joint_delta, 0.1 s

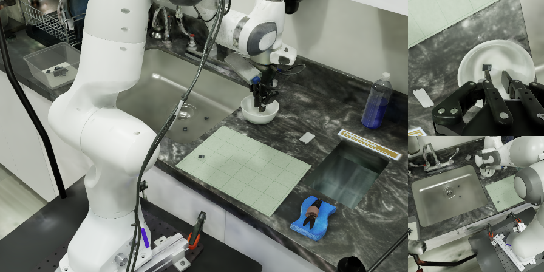R joints -2 19 -3 -122 1 141 21, 576 -53 47, 0 0 -100, 47 88 0, 25. Camera -439 -544 830, 64 44 -63, 57 -82 1

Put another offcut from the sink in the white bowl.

R527460507529489430543499
